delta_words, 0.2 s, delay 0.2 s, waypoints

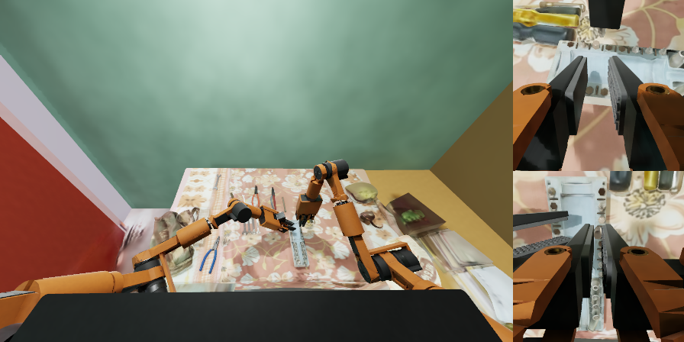R 205 717 411, 0 100 1, 100 0 1, 6. L 162 745 412, 75 65 10, 13 0 -99, 16. Base. Camera 791, 0 69 73, 100 0 0

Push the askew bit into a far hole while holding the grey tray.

R down 1 near 1 close 6 L down 2 tipaway 0 open 1 B500500500
